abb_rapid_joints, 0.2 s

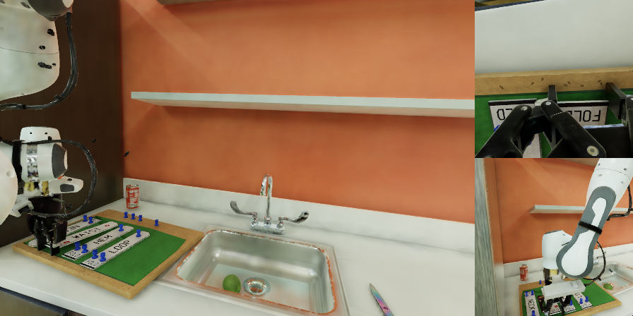R joints 19 18 20 -141 -15 157 54, 356 310 144, -2 -1 -100, 8 100 -1, 51. Camera -78 -368 532, 95 28 -16, 29 -96 5
MoveAbsJ [18.6,18.2,19.8,-141.4,-15.2,156.9,54.3], vmax, fine, tool0;
g_MoveTo 51.5;

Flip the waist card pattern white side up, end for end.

MoveAbsJ [19.0,18.2,19.5,-141.8,-16.6,158.4,55.8], vmax, fine, tool0;
g_MoveTo 12.3;
